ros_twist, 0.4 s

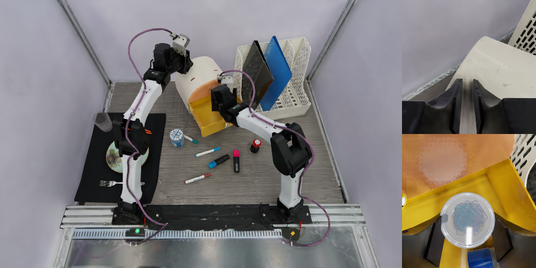R 480 -66 141, 86 3 -52, 4 -100 2, 58. L 614 82 268, 79 -55 -26, -57 -82 1, 15. Camera -160 8 963, 50 3 -87, 0 -100 -3

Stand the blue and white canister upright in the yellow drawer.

right_twist: {linear: {x: 0.000, y: 0.001, z: -0.001}, angular: {x: 0.00, y: 0.00, z: 0.00}}
right_gripper: {position: 0.070}
left_twist: {linear: {x: 0.000, y: 0.000, z: 0.000}, angular: {x: 0.00, y: 0.00, z: 0.00}}
left_gripper: {position: 0.014}
